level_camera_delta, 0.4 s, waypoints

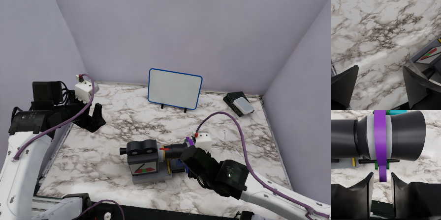R 132 647 255, -8 72 69, 99 0 12, 31. L -250 524 390, 40 60 70, 87 1 -50, 81. Camera 810, 2 78 63, 100 -3 0

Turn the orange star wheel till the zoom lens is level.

R508468471495499499501 L500500500500500500499
